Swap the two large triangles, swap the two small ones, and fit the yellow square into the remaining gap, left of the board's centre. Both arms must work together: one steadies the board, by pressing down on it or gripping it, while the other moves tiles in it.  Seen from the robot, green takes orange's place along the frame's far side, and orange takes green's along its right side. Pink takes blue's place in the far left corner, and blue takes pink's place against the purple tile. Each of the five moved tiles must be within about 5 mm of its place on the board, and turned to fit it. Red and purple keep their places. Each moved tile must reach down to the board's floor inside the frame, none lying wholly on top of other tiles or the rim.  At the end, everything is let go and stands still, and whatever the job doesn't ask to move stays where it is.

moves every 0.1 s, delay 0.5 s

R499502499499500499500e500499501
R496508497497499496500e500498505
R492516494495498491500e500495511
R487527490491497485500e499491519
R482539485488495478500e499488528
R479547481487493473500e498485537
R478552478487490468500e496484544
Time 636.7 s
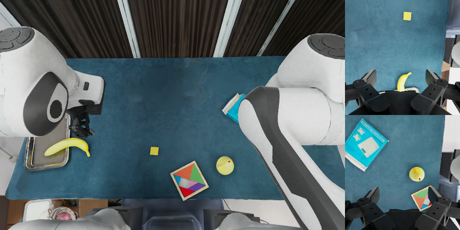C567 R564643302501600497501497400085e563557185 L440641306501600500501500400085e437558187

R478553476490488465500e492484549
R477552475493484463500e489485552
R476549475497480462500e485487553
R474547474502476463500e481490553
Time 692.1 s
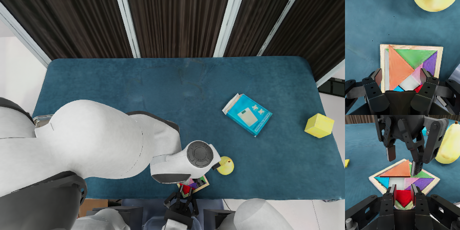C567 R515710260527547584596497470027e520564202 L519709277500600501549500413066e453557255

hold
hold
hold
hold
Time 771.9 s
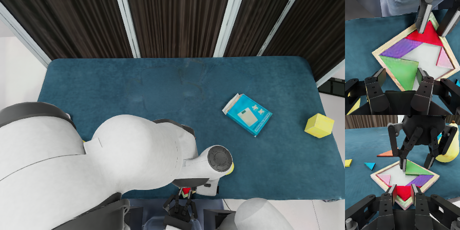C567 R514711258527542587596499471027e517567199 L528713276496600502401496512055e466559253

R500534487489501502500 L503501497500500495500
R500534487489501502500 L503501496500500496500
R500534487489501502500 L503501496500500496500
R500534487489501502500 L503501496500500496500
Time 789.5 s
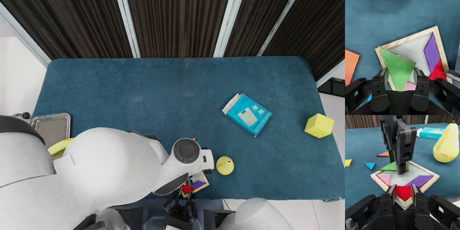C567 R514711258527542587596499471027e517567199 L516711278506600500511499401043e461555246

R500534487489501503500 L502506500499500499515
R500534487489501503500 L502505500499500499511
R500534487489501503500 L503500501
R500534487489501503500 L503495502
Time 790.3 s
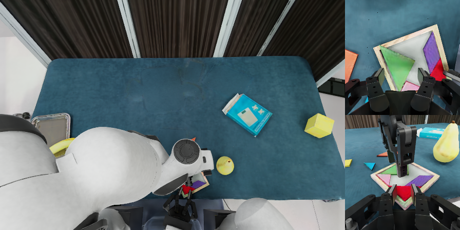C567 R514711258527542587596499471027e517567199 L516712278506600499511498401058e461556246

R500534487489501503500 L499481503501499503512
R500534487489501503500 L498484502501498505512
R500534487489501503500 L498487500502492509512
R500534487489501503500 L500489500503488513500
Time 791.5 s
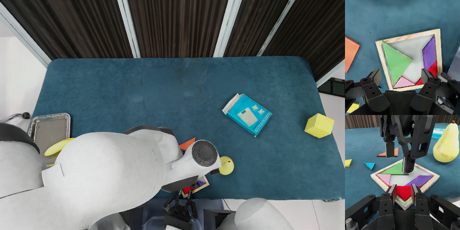C567 R514711258527542587596499471027e517567199 L516707276489599500530503405070e460554243

R500534487489501503500 L502498502511428502500
R500534487489501503500 L502498503511427502500
R500534487489501503500 L502501503508448502500
R500534487489501503500 L502503503504471502500
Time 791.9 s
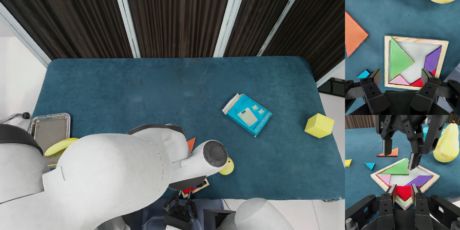C567 R514711258527542587596499471027e517567199 L516706276485599500565510425070e460554242

R500534487489501503500 L503505503502488502500
R500534487489501503500 L504507503501495501500
R500534487489501502500 L505508503
R500534487489501503500 L506508503
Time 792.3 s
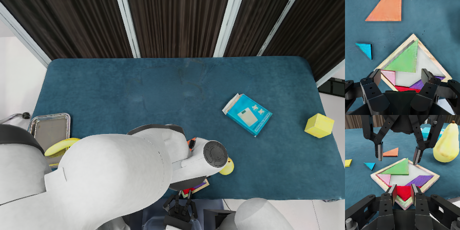C567 R514711258527542587596499471027e517567199 L516707276485599500598515487070e461555242

R500534487489501503500 L506505503
R500534487489501503500 L506502503
R500534487489501502500 L506500503
R500534487489501502500 L507499503
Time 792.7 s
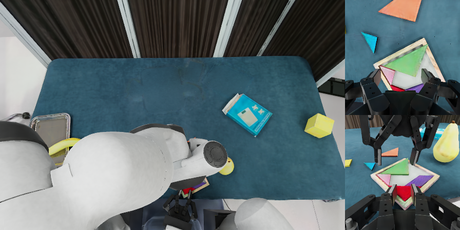C567 R514711258527542587596499471027e517567199 L515708276484599500599516497070e462555244

R500534487489501502500 L507498503
R500534487489501503500 L506499503
R500534487489501503500 L503499502
R500534487489501502500
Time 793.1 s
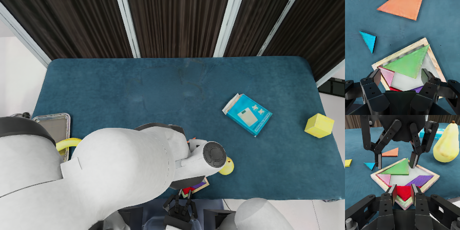C567 R514711258527542587596499471027e517567199 L515710276483599499599517497070e463556245

R500534487489501503500
R500534487489501503500
R500534487489501503500
R500534487489501503500
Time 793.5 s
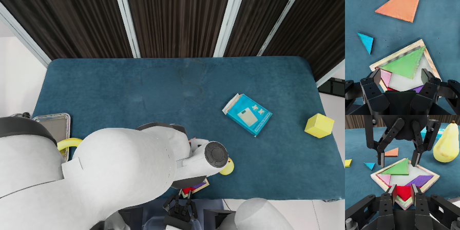C567 R514711258527542587596499471027e517567199 L517710277484599500599516498070e463556245

R500534487489501502500
R500534487489501503500 L499502500
R500534487489501503500 L499504500
R500534487489501502500 L499506500
R500534487489501502500 L499507500
R500534487489501503500 L500507500
R500534487489501502500 L502506500
R500534487489501503500 L503505500
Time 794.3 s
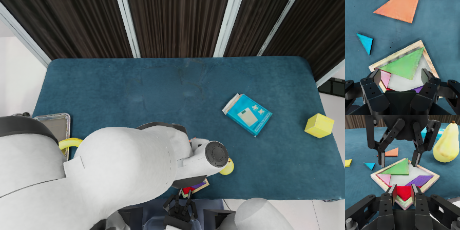C567 R514711258527542587596499471027e517567199 L517710277484599501599516497070e464556246

R500534487489501503500 L503503500
R500534487489501502500 L503502500
R500534487489501502500 L503502500
R500534487489501503500 L503501500
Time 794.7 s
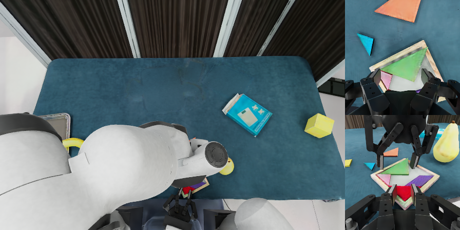C567 R514711258527542587596499471027e517567199 L516712277483598500598517497070e465557247

R500534487489501503500 L503501500
R500534487489501503500 L502501500
R500534487489501503500
R500534487489501503500
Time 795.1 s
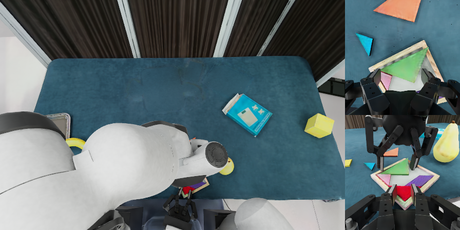C567 R514711258527542587596499471027e517567199 L516712277482598500598518498070e465557248

R500534487489501503500
R500534487489501503500
R500534487489501503500
R500534487489501502500 L500500500500500501460
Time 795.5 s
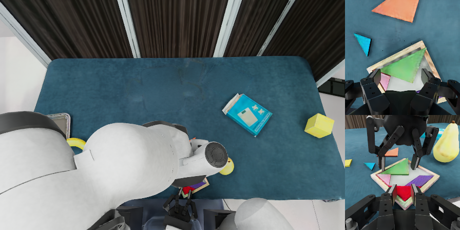C567 R514711258527542587596499471027e517567199 L517712277484599500599516498070e465558248

R500534487489501503500 L500499500500500501460
R500534487489501503500 L500499500500500501460
R500534487489501502500 L499500500499500501475
R500534487489501503500 L495501499499499502490
R500534487489501503500 L494501499
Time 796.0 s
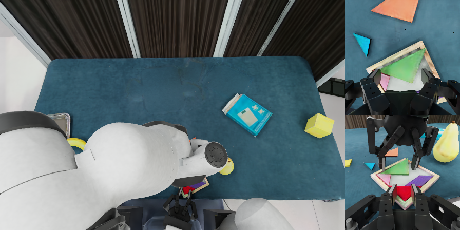C567 R514711258527542587596499471027e517567199 L517713277484599500599516498070e465558248

R500534487489501503500 L494500499499499502512
R500534487489501503500 L494499499499499502512
R500534487489501503500 L494495499499499501512
R500534487489501502500 L498489499
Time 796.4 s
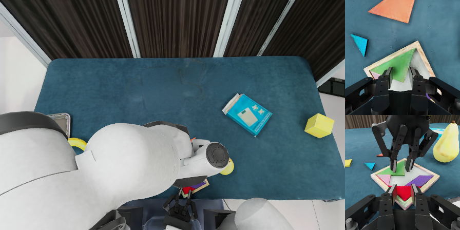C567 R514711258527542587596499471027e517567199 L518712277485599501599515497030e466558248

R500534487489501503500 L499486499
R500534487489501503500 L499484499
R500534487489501503500 L500483506499502498500
R500534487489501503500 L502483512499505497500
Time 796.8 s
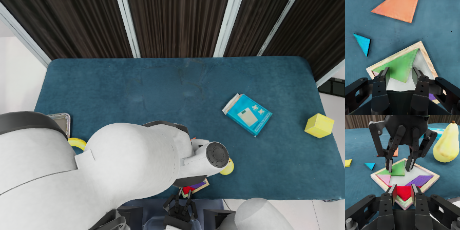C567 R514711258527542587596499471027e517567199 L517712277483599500598517498041e466558248

R500534487489501502500 L503484527499510494525
R500534487489501503500 L504485539499513492525
R500534487489501503500 L505487544499513491525
R500534487489501503500 L506489545499514490512
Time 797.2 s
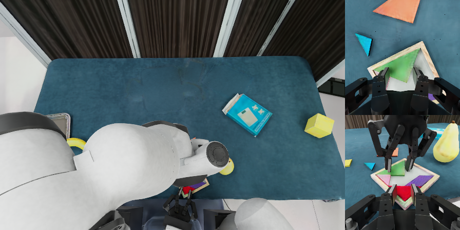C567 R514711258527542587596499471027e517567199 L517712277483598500598517499042e465557248

R500534487489501502500 L509492541498513490500
R500534487489501502500 L511495535498512490500
R500534487489501503500 L512498529498511491500
R500534487489501503500 L512500518498508493500
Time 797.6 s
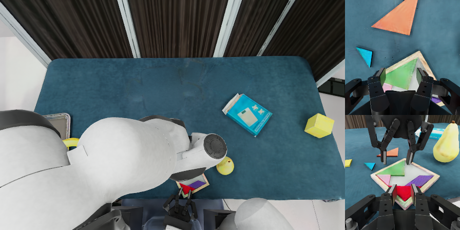C567 R514711258527542587596499471027e517567199 L517710286486599501598514488066e463557249

R500534487489501503500 L513500514498507494500
R500534487489501502500 L514499512498506494500
R500534487489501503500 L514497512498506494500
R500534487489501503500 L512497510498504494500
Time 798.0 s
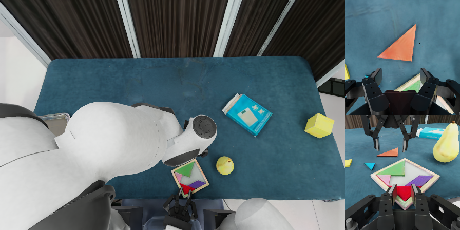C567 R514711258527542587596499471027e517567199 L516708298493600501597507477066e461558252

R500534487489501503500 L511497507498525495500
R500534487489501502500 L510497503498547496500
R500534487489501502500 L510497502498563496500
R500534487489501503500 L508496502499570496500
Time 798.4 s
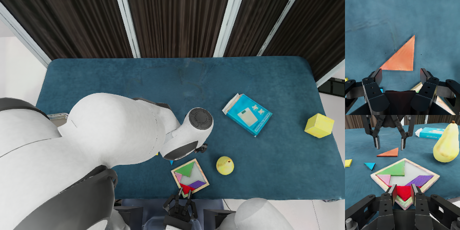C567 R514711258527542587596499471027e517567199 L517709302495600500596505471066e461559255

R500534487489501502500 L507499503500551497500e497502506
R500534487489501502500 L506503503500530497500e501503505
R500534487489501503500 L507503503501514497500
R500534487489501502500 L508505502501508497500
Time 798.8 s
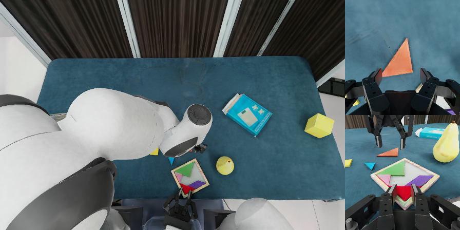C567 R514711258527542587596499471027e517567199 L518709303497600499580502439066e460560257

R500534487489501503500 L508506503501505498500
R500534487489501502500 L508505503501504498500
R500534487489501503500 L508503504501503498500
R500534487489501503500 L509500505501503497500
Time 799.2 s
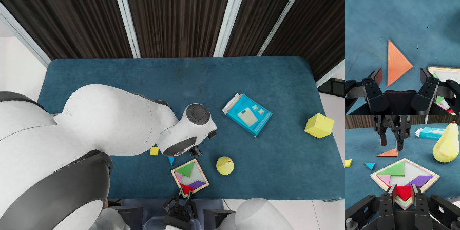C567 R514711258527542587596499471027e517567199 L517710303498600498550500413066e459560259

R500534487489501502500 L508498505502503497500
R500534487489501502500 L508497505502503497500
R500534487489501503500 L507497505502503497500
R500534487489501503500 L506497504501502498500
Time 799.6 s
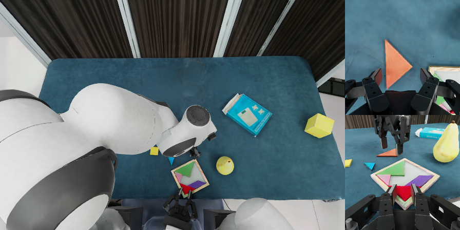C567 R514711258527542587596499471027e517567199 L517712302497600498548499412066e460561260

R500534487489501503500 L504498502
R500534487489501502500 L502499501
R500534487489501503500
R500534487489501502500
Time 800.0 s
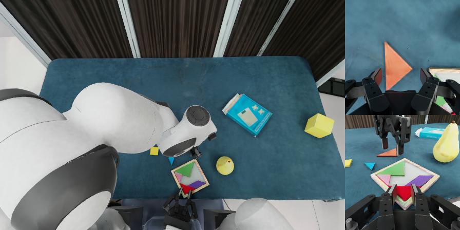C567 R514711258527542587596499471027e517567199 L518712303499600499547499412066e460561261

R500534487489501502500
R500534487489501503500
R500534487489501503500 L498502500
R500534487489501502500 L496505501
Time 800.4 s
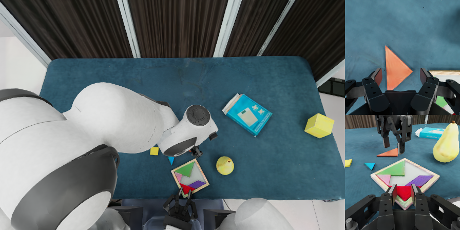C567 R514711258527542587596499471027e517567199 L519711304500600499546500411066e460561261

R500534487489501503500 L496505501
R500534487489501503500 L497506500
R500534487489501503500 L499507499
R500534487489501503500 L500507499
R500534487489501502500 L500506499
R500534487489501502500 L500505500
R500534487489501503500 L500504501
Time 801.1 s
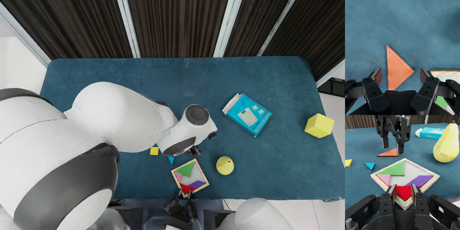C567 R514711258527542587596499471027e517567199 L518712304500600499546499411066e460562261

R500534487489501503500 L500502501
R500534487489501502500
R500534487489501502500
R500534487489501503500
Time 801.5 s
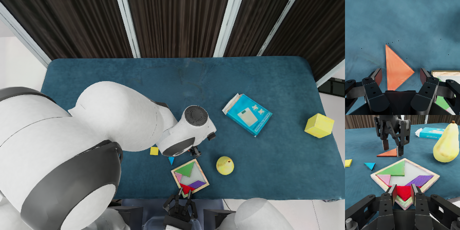C567 R514711258527542587596499471027e517567199 L518714304500600499546499411066e461563262

R500534487489501503500
R500534487489501502500
R500534487489501502500
R500534487489501503500
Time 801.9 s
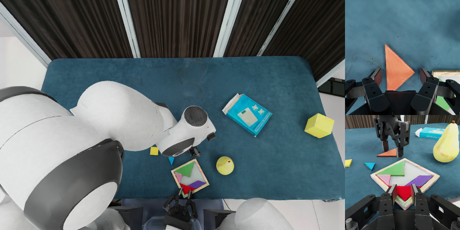C567 R514711258527542587596499471027e517567199 L518715304500600499546499411066e461563263

R500534487489501502500
R500534487489501503500
R500534487489501503500 L500500500500499500460
R500534487489501503500 L500500500500499500460
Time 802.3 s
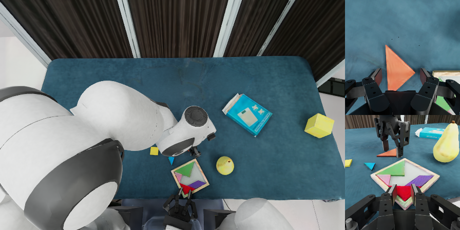C567 R514711258527542587596499471027e517567199 L518715304500600499545499411066e461563263

R500534487489501502500 L500500500500499500460
R500534487489501502500 L500500500500500500460
R500534487489501502500 L500501498500500500460
R500534487489501503500 L500501498500500500460
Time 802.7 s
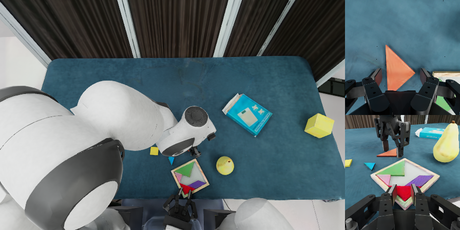C567 R514711258527542587596499471027e517567199 L518715304500600499546499411066e461563263

R500534487489501503500 L500501498500500500460
R500534487489501502500
R500534487489501503500
R500534487489501503500
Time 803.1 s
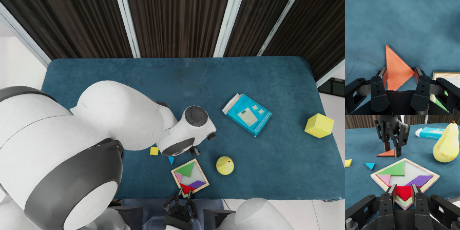C567 R514711258527542587596499471027e517567199 L518714305500600499547500412046e461563263

R500534487489501503500
R500534487489501503500
R500534487489501502500 L500491498
R500534487489501503500 L500481498
R500534487489501503500 L500477498
R500534487489501503500 L499474499
R500534487489501503500 L497476495500502501490
R500534487489501502500 L495480490500504502490
R500534487489501503500 L497484475499508502490
R500534487489501503500 L498487461499512502490
R500534487489501503500 L495488464499511502490
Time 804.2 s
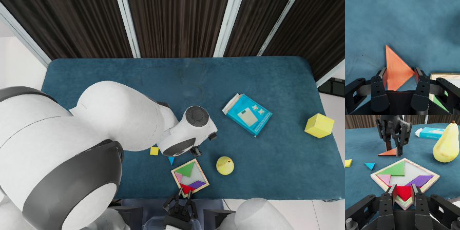C567 R514711258527542587596499471027e517567199 L520713304501600500547499412046e461562262

R500534487489501502500 L495488460500512502490
R500534487489501502500 L496487460501514502490
R500534487489501503500 L496487464501513501490
R500534487489501503500 L496487465501513501490
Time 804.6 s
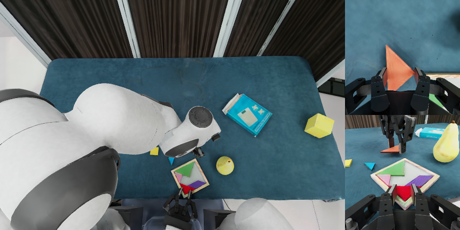C567 R514711258527542587596499471027e517567199 L523711301501600500542499409046e461561260

R500534487489501503500 L495487469502511500490
R500534487489501502500 L494488474502510500490
R500534487489501503500 L493489477502509500490
R500534487489501503500 L491489485502507501490
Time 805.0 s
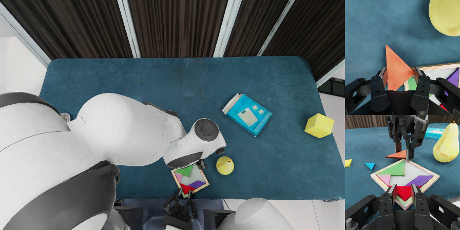C567 R514711258527542587596499471027e517567199 L526711289500600498532498405046e462560257

R500534487489501503500 L491489488502506501490
R500534487489501503500 L491489490502506501490
R500534487489501502500 L491490490502506501490
R500534487489501502500 L490490493502523500490
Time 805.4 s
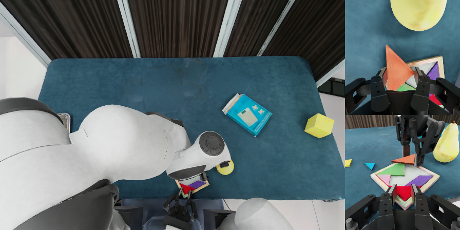C567 R514711258527542587596499471027e517567199 L528710280500600498523498403046e463559254

R500534487489501503500 L489490496502540500490
R500534487489501502500 L488490499502552500490
R500534487489501502500 L487490502502557500490
R500534487489501503500 L486491504502560500490
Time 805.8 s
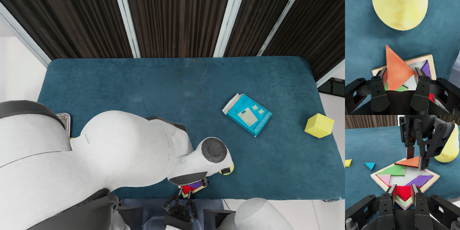C567 R514711258527542587596499471027e517567199 L529710277500600498519498402046e463558252

R500534487489501503500 L485492503502561501490
R500534487489501502500 L485494503502561501490
R500534487489501502500 L485495501502561502490
R500534487489501503500 L486499501502543502490
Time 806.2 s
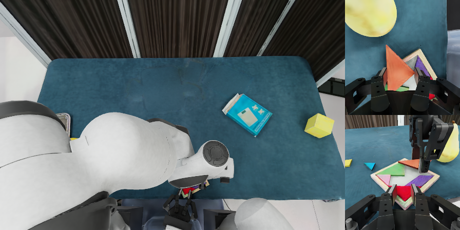C567 R514711258527542587596499471027e517567199 L530710275500600498475498403046e462558252

R500534487489501503500 L486503500501525503490
R500534487489501502500 L487507500501512503490
R500534487489501502500 L488507499500507503490
R500534487489501503500 L489506500499504502490
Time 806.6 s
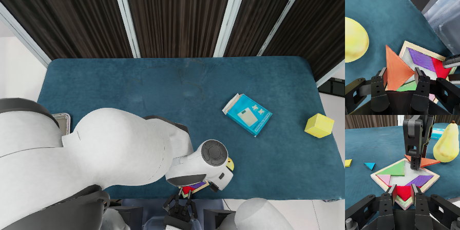C567 R514711258527542587596499471027e517567199 L529708276502600499423500436046e460558253

R500534487489501503500 L490504500499502502490
R500534487489501502500 L492502501
R500534487489501503500 L492501501
R500534487489501502500 L492501502
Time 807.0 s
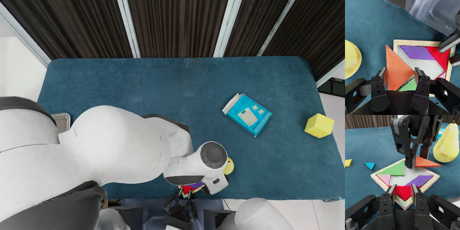C567 R514711258527542587596499471027e517567199 L528709276501600501412501453046e459558254

R500534487489501503500 L492501502
R500534487489501502500 L493501501
R500534487489501502500 L494500500
R500534487489501502500 L496500500
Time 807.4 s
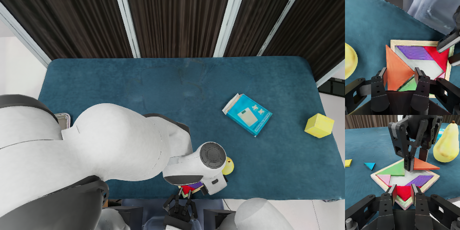C567 R514711258527542587596499471027e517567199 L528710275500600500412500453046e460559255

R500534487489501503500 L497499501
R500534487489501503500 L498498501
R500534487489501502500 L499498501
R500534487489501503500
